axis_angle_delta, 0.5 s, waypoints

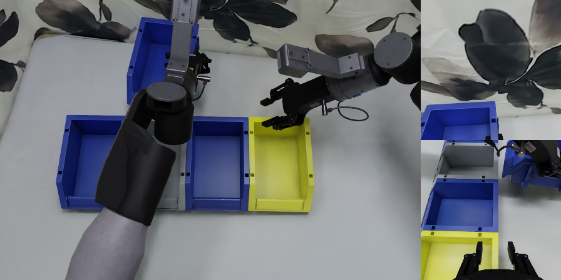R 507 -48 114, -2 70 -71, 100 0 -3, 38. L 639 104 119, 80 -9 -59, -14 -99 -3, 10. Camera 147 63 850, 38 0 -93, 1 -100 0

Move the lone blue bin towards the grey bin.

right position: 0.0 0.0 0.0
left position: 0.1 0.2 1.0; rotation: 0.24 -0.67 0.71 0.3; gripper: 0.0
